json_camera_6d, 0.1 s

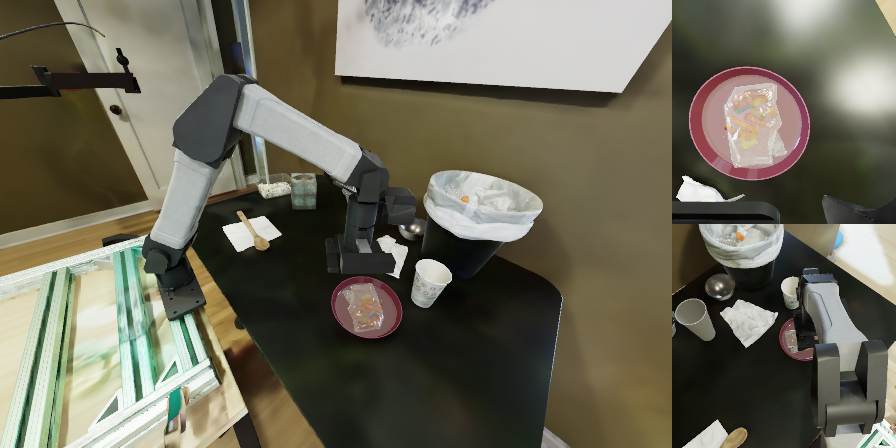R 34 99 539, -7 87 48, -99 -2 -12, 74. Camera 514, 6 -82 -56
{"arm": {"position": [0.034, 0.099, 0.539], "rotation": [0.095, 0.488, -0.868, -0.993, -0.016, -0.118], "gripper": 0.074}}

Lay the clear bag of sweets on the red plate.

{"done": true}
